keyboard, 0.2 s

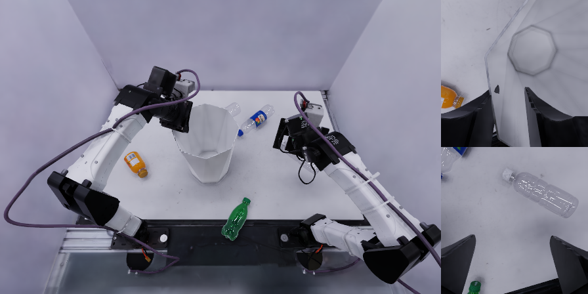R 253 618 381, 22 69 69, 96 -1 -29, 93. L -134 587 434, 29 84 46, 91 -10 -40, 35. Camera 854, 0 86 51, 100 0 0

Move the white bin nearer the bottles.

L> x1
